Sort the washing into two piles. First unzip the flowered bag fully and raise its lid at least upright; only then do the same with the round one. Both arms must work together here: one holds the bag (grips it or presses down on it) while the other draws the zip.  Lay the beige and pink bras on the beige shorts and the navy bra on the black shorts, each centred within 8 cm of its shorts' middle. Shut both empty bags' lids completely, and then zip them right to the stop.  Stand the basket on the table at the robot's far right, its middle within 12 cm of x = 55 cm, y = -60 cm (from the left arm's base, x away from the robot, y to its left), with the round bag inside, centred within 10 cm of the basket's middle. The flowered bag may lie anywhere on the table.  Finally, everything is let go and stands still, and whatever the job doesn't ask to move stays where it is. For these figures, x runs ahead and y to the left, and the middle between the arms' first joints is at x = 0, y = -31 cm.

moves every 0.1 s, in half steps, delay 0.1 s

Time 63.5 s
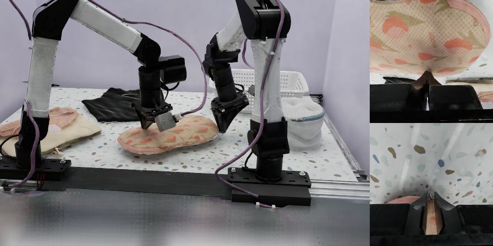C521 R531629556527596508534498406014 L471621541501599515420510441000

L488524481488500505500
L488524481488500505500
L488524481489502507500
L488524481489502507500
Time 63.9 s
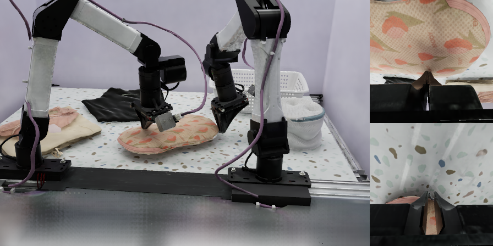C521 R531629556527596508534499406014 L471621541501599515420510440000

R497500516500490500509 L488524481488502505500
R495498533500478500500 L486524481487502507500
R490498549500470500500 L486524481487502507500
R489500553498464500500 L488524479486502505500
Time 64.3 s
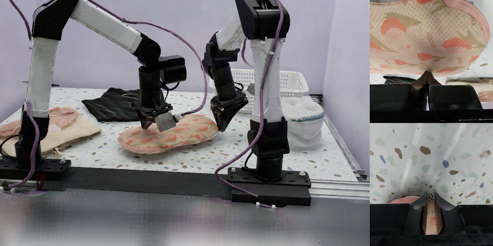C521 R531628559527596510536500407014 L471621541501599516420510441000

R484502552496460500500 L488524477484502505500
R482502550496460500500 L488524475484502505500
R478502546496458500500 L488524475484502505500
R476502544496456500500 L490524475484502505500
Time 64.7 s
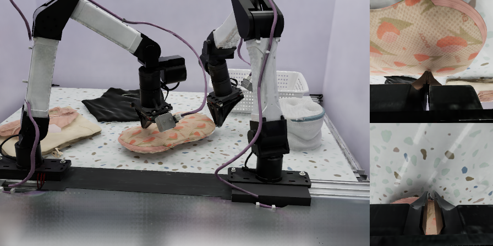C521 R529628567525596514547500412014 L471621542500599517420511441000

R472500543496454500500 L490524473482502506500
R466500543496452500500 L490524475482502506500
R459500542496448502500 L490524475482502506500
R457500540496448502500 L490524473482502506500
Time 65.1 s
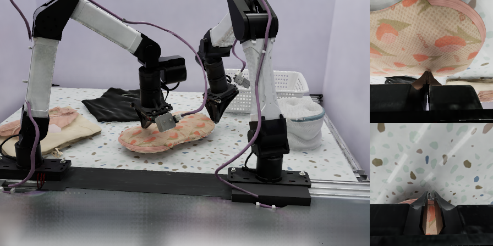C521 R526628575524595517560499420014 L471621542500599517420511441000

R451500536496448502500 L490524473482502506500
R445498533496448504500 L488524473482502506500
R440498529496448504500 L490524473482502506500
R436498524497448506500 L490524473482502504500
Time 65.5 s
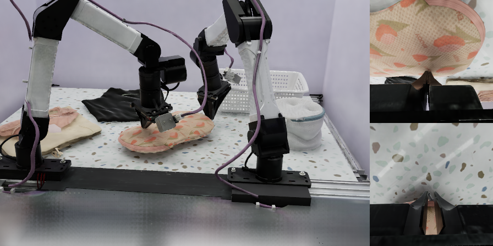C521 R521628583522595522575498434014 L471621542500599517420511441000

R429500518495446506500 L490524473482502504500
R425500515495446506500 L490524473482502504500
R421500511493442509500 L492524473482502504500
R416502503491438509500 L492524473482502504500
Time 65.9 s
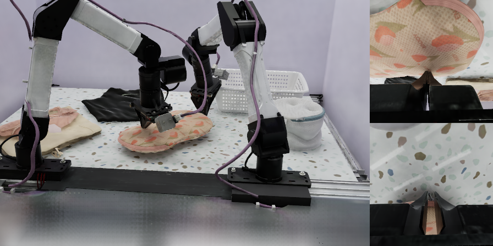C521 R515627588519595527586497449014 L471621542500598517420510441000

R413502494489434509500 L492524473482502504500
R411502488485430509500 L494524472482502504500
R410504478483428510500 L494524472482502504500
R407504470479428512500 L494524472482502502500
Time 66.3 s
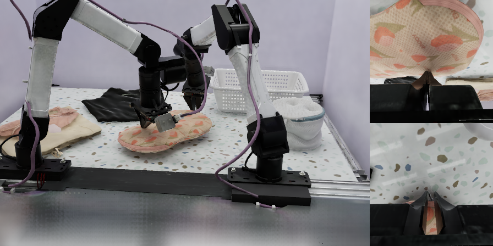C521 R509627592515594530594496466014 L470621542499598517420510441000

R406506456477428510500 L494524472482502502500
R407506444475428510500 L494524472482502502500
R406508432473430508500 L494524472482502502500
R405508420469432509500 L494524472482502502500
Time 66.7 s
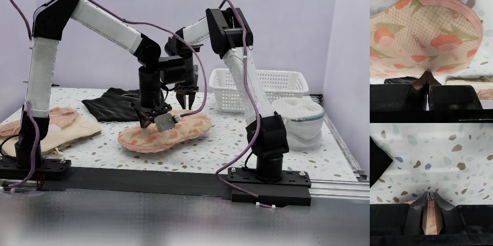C521 R501627595508594533599495490014 L470621542499598517420510441000

R404510414469436509500 L494524474482502502500
R407510404467440509500 L494526474482500504500
R413512397466444507500 L494526476484500503500
R417508397466446507500 L492524479484500503500
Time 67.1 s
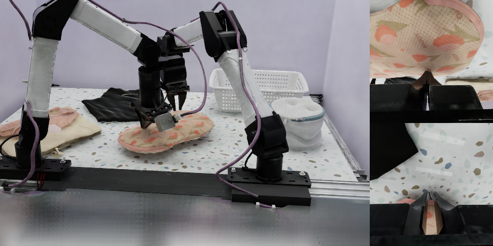C521 R491627593502595532599493515014 L471621541500599516420510441000

R421508400470450507500 L490524481486500503500
R432506408472456506500 L488524483486500505500
R443504417474462506500 L488524483486500505500
R458504427476470506500 L487524485486500505500
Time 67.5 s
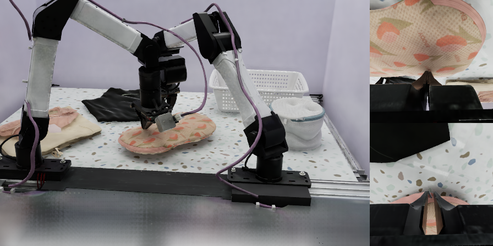C521 R482627587497596529595494531014 L471621540501599515420510441000

R464502433476474506500 L487524485486500505500
R466502437478476504500 L486524483486500505500
R467502439480474504500 L486524483488500505500
R465500439480474504500 L486524483489500507500
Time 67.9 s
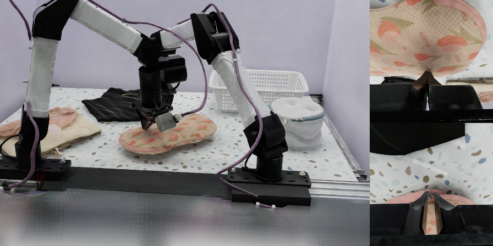C521 R479628584495596526593495536014 L472621540501599515420510441000

R464502437480474504500 L486524483489500507500
R467502439480474504500 L485524485489500507500
R471502442480478504500 L485524485489500507500
R473502446480480506500 L485524485489500507500
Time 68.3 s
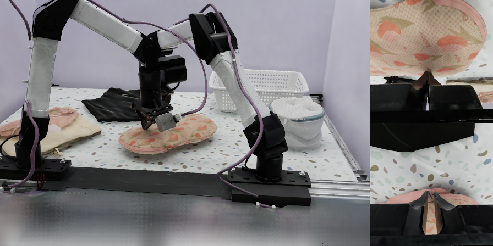C521 R477628582495596526591494541014 L472621540501599515420510441000

R477502448480482506500 L485524485489500507500
R480502450480484506500 L485524485489500507500
R482502449480484504500 L485524485489500507500
R482502451480484504500 L485524485489500507500
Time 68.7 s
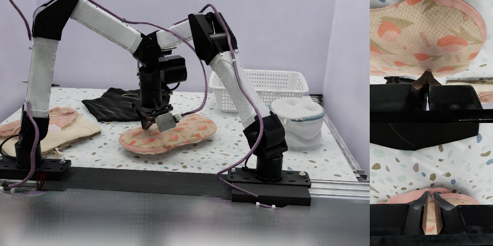C521 R477628582494597525591495542014 L472621540501599515420510441000

R482500455482486504500 L485524485489500507500
R487500461484488503500 L483522485489500507500
R491500471488492503500 L483522487489500507500
R496500478490496503500 L483522487489498507500
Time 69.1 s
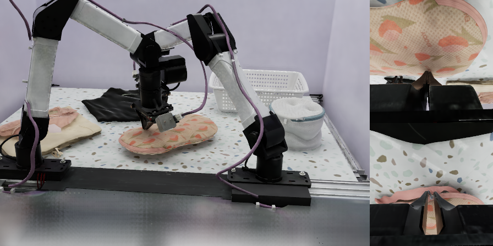C521 R474628578492597521588498547014 L472621540502599514420510441000

R501500486494500501500 L483522487489500507500
R503500490 L483522487489500507500
R505500494 L483522487489500507500
R506500495 L483522487489500507500
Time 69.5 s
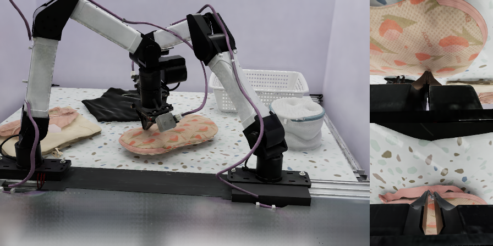C521 R473628577490598518587500549014 L472621540502599514420510441000

R508500497 L483522485489500507500
R508500497 L483522485489500507500
R506500499 L483522485489500507500
R506500499 L483522485489500507500
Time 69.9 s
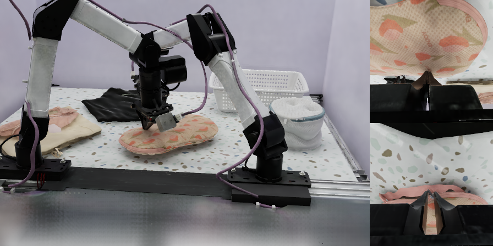C521 R473628576490598517587500549014 L472621540502599514420510441000

R506500499 L483522485489500507500
R506500499 L483522485489500507500
R504500502 L483522485489500507500
R504500502 L483522485489500507500
R504500502 L483522485491500507500
R504500502 L483522485491500507500
R504500502 L483522487489500507500
R504500502 L481522488489500507500
R502500504 L483522487489500507500
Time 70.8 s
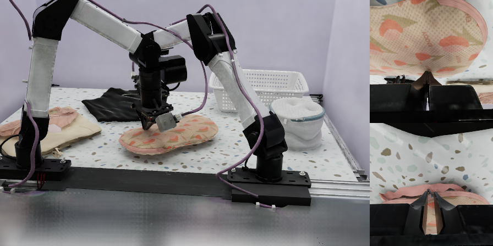C521 R474628576490598517588500548014 L472621540502599514420510441000

R502500504 L483522485489500507500
L483522485491500507500
R500500500500500500514 L483522487491500507500
R500498500500500500513 L483522487489500507500
R496498504502500502510 L483522487491500507500
R491498515506500503500 L481522488491500509500
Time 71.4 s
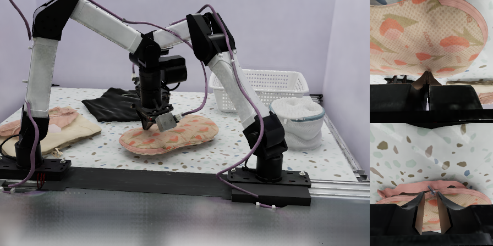C521 R475628573492599514588500548026 L472621540502599514420510441000

R490470519506500503500 L483522487491500509500
R488442521506500503500 L481522490491500509500
R492426519504512504500 L481522490491500509500
R494428523505522506500 L481522490491500509500
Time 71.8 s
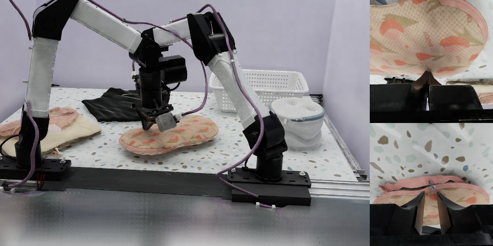C521 R475623572494599512588500548026 L472621540502599514420510441000

R502458518503538506500 L481522490491500509500
R509480515500548504500 L481522488491500509500
R515496515500556504495 L481522490491498509500
R514498519503560506495 L481522490491498509500
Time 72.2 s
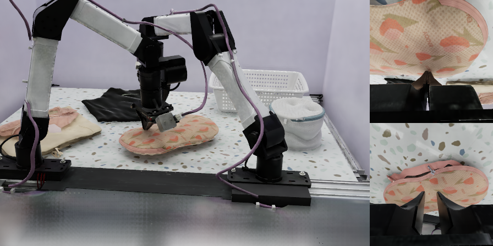C521 R477616570497600508593500536026 L472621540502599514420510441000

R518498525505564508493 L481522490491498509500
R520496524505564508500 L481522490491500509500
R516492525507564507500 L481522490491500509500
R514492525509564507500 L481522490491498509500
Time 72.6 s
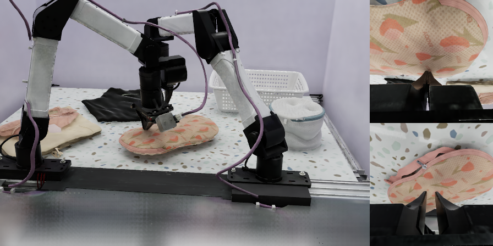C521 R482617567502600503600498510020 L472621540502599514420510441000

R512494523507564507495 L481522490491500509500
R514498521507564507495 L481522488491500509500
R514498523507564507494 L481522490491500509500
R514500521505564508500 L481522490491500509500
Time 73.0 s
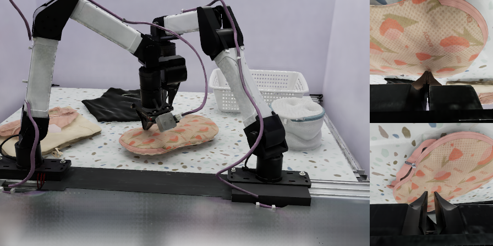C521 R486616565504600499598496482015 L472621540502599514420510441000

R512498523505564510500 L481522490491498509500
R512498523505564510500 L481522490491498509500
R514500521505564508500 L481522490491500509500
R512500521505564508500 L481522490491498509500
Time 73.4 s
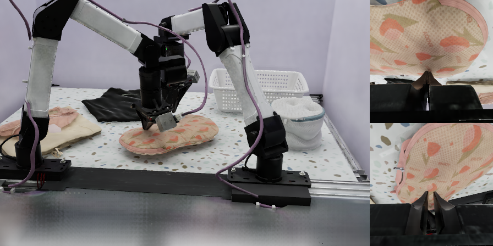C521 R490616563505600494589493455013 L472621540502599514420510441000

R512500521505562508495 L487496493492500505500
R512500519505562508495 L492470499496500502500
R514502521505562506500 L490464527488498495508
R514502521505564506500 L489458555477496488508
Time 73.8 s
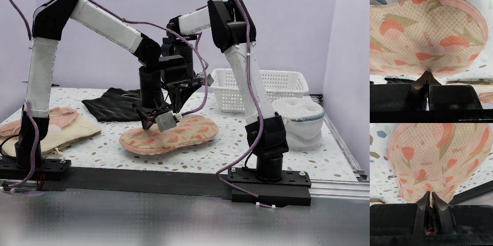C521 R495616561504599488573489433007 L472621540502599513420509441000

R504502528509548507500 L493460555481496486507
R504504528507546507500 L496466573478498482509
R504504528509546507500 L500476570474504480509
R504506528509540507500 L503478560474506480507
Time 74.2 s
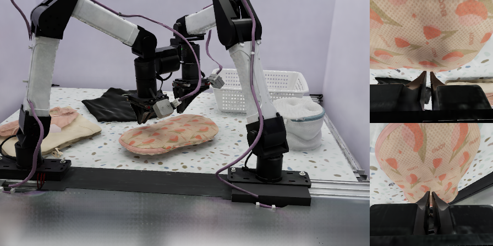C521 R498615559503599484556485419007 L469620548506600501424505435010

R508506527508544505493 L498478574474504478509
R507504532509546507493 L498478574472504474508
R505506532509542507500 L505474562474506476506
R499506536511530507500 L512482567472506474506
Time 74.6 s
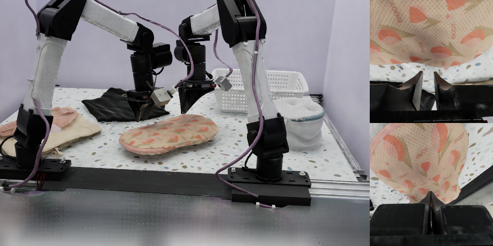C521 R501615557502598481542482411000 L467621557513598488427501432021

R491506539513518507500 L516486563470506477505
R487508539515510507500 L518484551474506478500
R489514539515508507500 L527488538478506480500
R489520539515506507500 L526484522482504483500
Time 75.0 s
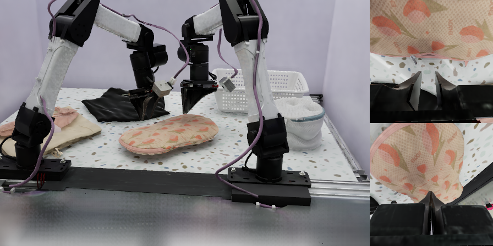C521 R502615557500598480532481407000 L470625570523594474429498430026

R491522535513504507500 L534480521484504483500
R493522531511504507500 L532480521489502485500
R492518529511504507500 L519476514491504489500
R494524529510504505500 L507472507495502492500
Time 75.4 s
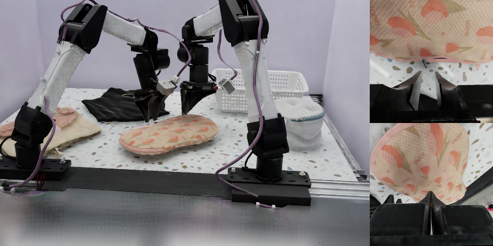C521 R501617558499598482531483407000 L474627572528590467428496430026

R494526529510502505500 L501466506499502492500
R495528531510502505500 L499464508501502494500
R497528530510502503500 L499464510503502494500
R497530530510502501500 L499466510503502494500
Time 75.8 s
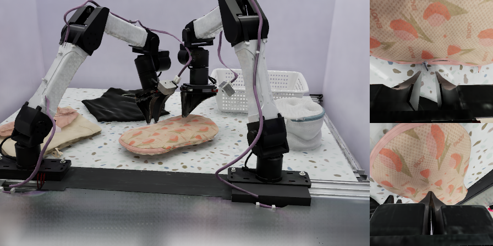C521 R501619558499598482531483406000 L475628572528589464428495431026

R500534528508502501500 L499468510503502494500
R500532526508502501500 L501474508504502496500
R498528526506502501500 L502478504
R498524528506502501500 L504482502
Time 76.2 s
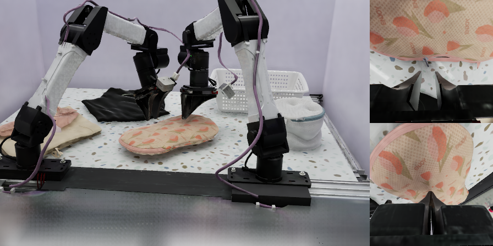C521 R501620558499598482531484406000 L475625573529588463427496431026

R496522528508502501500 L502488500
R496522528508502501500 L502488500
R496522528508502501500 L504490502
R498522524506502501500 L502496500
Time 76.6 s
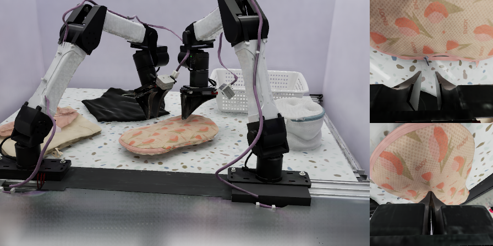C521 R501620558498599483531485406000 L475624573530588464427497432026

R502520518
R501514510 L500504500
R502508504 L500504500
R502508502 L500504500
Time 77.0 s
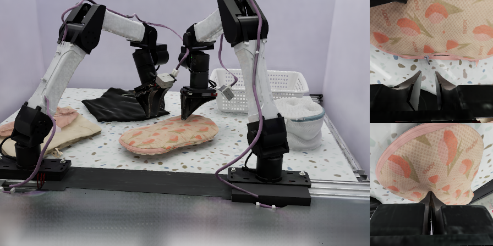C521 R501622561497599485530487406000 L475623573530588465427498432026

R502508502 L500504500
R502508502 L500504500
R502508502 L500504500
R502508502 L498504502
R502508502 L498504502
R502506502 L500504500
R502506502 L500504500
R502506502 L500504500
R502506502 L498504500
R502506502 L504512496
R502506502 L509518491
R502506502 L511522487
R502506502 L511526483
R502506502 L510524481
R502506502 L512518479
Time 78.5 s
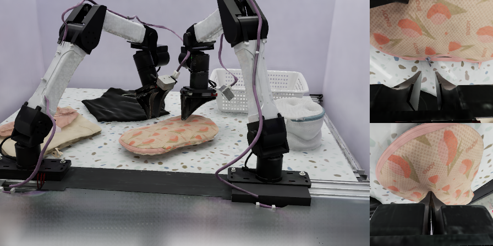C521 R501622561497599485530487406000 L476624574531589466427499431026

R502506502 L512516479
R502506502 L512516475
R502506502 L508512479
R502506502 L505510484
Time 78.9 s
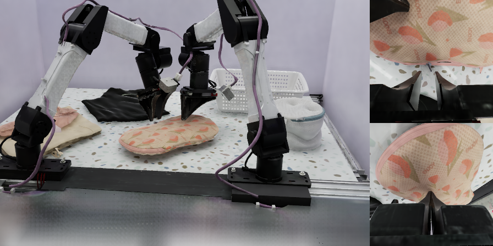C521 R501622561497599485530487406000 L478626572531589465427499432026

R502506502 L501506488
R502506502 L501506490
R502506502 L499506488
R502506502 L499504490
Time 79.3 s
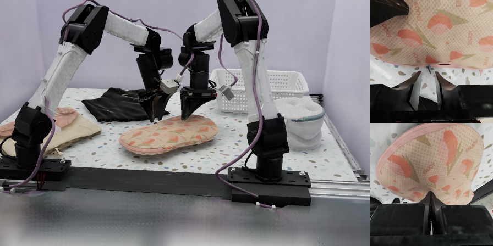C521 R501622561497599485530487406000 L478626571531589465427498431026

R502506502 L501502492
R502506502 L502498496
R502506502
R502506502
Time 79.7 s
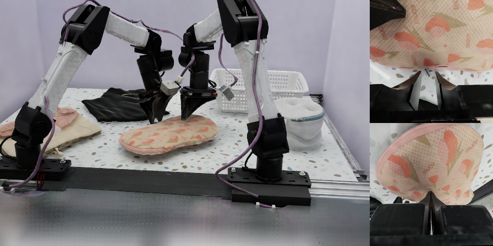C521 R501622561497599485530487406000 L478627570530589464427497431026

R502506502
R502506502
R502506502
R502506502
R502506502
R502506502
R502506502
R502506502
R502506502 L500500500500500498473
R502506502 L500500500500500498473
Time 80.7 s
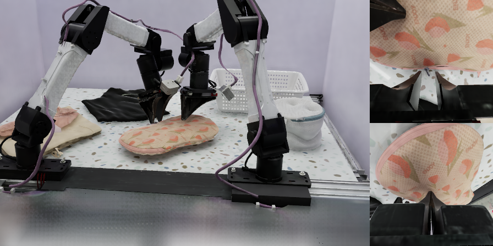C521 R501622561497599485530487406000 L478627570530589465427497431021

R502506502 L500500500500500500483
R502506502 L500500500500500500487
R502506502 L500500500498500500487
R502506502 L500500500498500500487
R502506502
R502506502
R502506502
R502506502
R502506502
R502506502
R502506502
R502506502
R502506502
R502506502
R502506502
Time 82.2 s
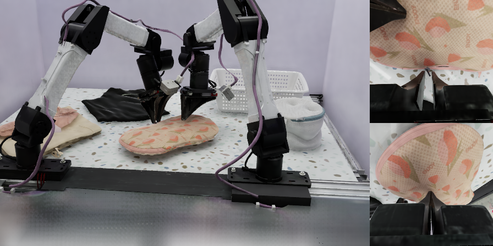C521 R501622561497599485530487406000 L478627570530589465427498431013

R502506502
R502506502
R506512501500500496509 L502500500500500498509
R508516499497500494500
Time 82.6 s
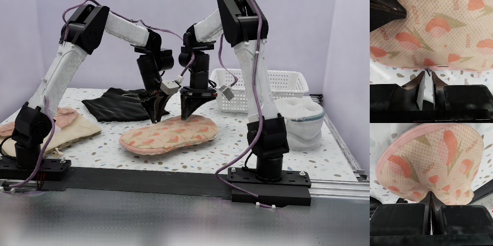C521 R501622561497599485530487406000 L478627570530589465427497431013

R510522499497500492500 L487500489500496498500
R514526497497500490500 L474502480500490498500
R514526497497500490500 L461502469498484496500
R514524497497500490500 L450502458496480498500
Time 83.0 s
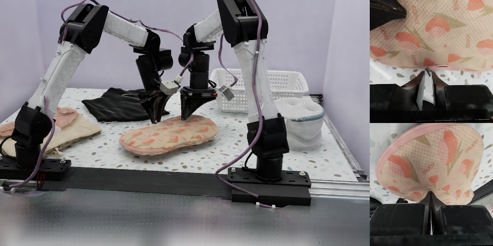C521 R501622561497599485530487406000 L478627570532588466428499430013

R512524497497500490500 L442502453494476501500
R514524497497500490500 L436502451492474503500
R514524499497500490500 L433502450490472505500
R516526501499500490500 L431504450490472505500
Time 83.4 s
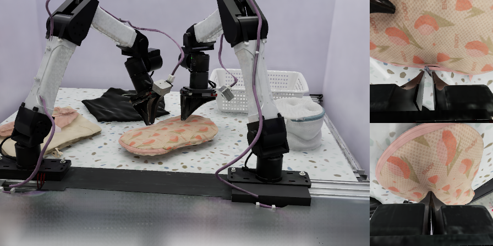C521 R500622560496599484530486406000 L473627566540586469435503424014

R518526500499500488500 L429504450490470505500
R518524502499500488500 L429504450490468505500
R518526502501500488500 L429504448490464505500
R520526502501498486500 L431504450492462505500
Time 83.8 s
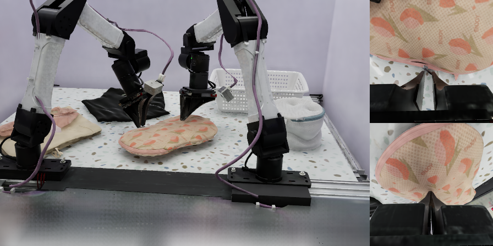C521 R500622560495598483530486406000 L467626561546584471444502417014

R520524502501498486500 L435506447492458503500
R520526502501498486500 L441506449492454501500
R520524502501498486500 L449506450494448499500
R520524502501500486500 L458506451494446497500
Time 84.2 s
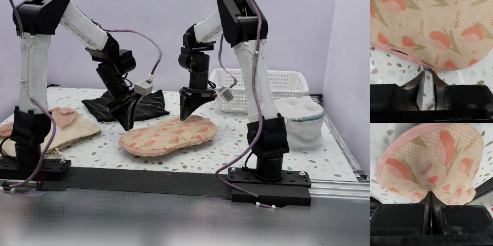C521 R500622560495598483530486406000 L458626553552583478461500408014

R520524502501500486500 L466506455496442496500
R520526504501500486500 L474506458498440498500
R520526504501498486500 L481508462500438500500
R520526504501498486500 L485508467504436504500
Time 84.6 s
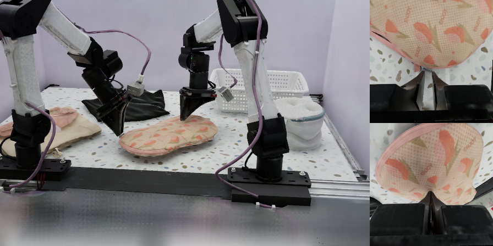C521 R500622560495598483530485406000 L453626544558581488485496401013

R520524504501498486500 L489508471506436503500
R520524502501498486500 L494510474506434503500
R520526504501500486500 L500510478506432501500
R520526504501498486500 L504510482508430503500
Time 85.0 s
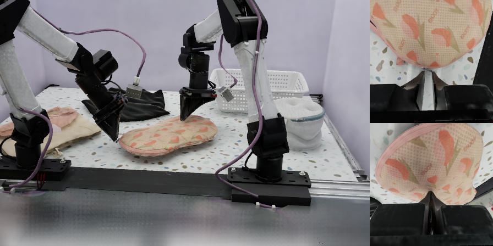C521 R500622560495598483530485406000 L452626536558582499506495400013

R520524504501498486500 L509510485508432501500
R520524504501498486500 L511510493510438499500
R520524504501498486500 L510510501510442499500
R520524504501498488500 L505510514512454497500
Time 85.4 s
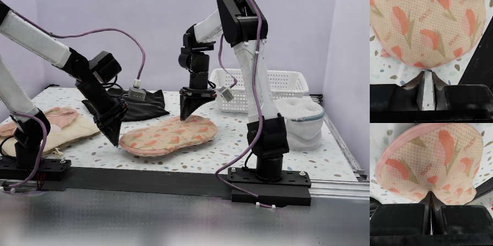C521 R500622560495598483530485406000 L453626528553584512530494405013

R520524504501498488500 L506510518514460497500
R520524504501498488500 L504510520516466497500
R520524504501498488500 L507510515516468497500
R520524504501498488500 L507510513516470497500
